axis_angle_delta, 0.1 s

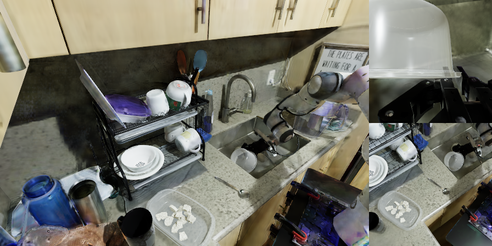R 514 -225 -74, 52 79 -33, 83 -56 -2, 11. Camera 212 598 659, 57 -64 -52, -75 -66 -1

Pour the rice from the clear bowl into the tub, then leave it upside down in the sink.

position: 0.0 -0.3 -2.3; rotation: -0.88 -0.36 -0.31 1.6; gripper: 0.0
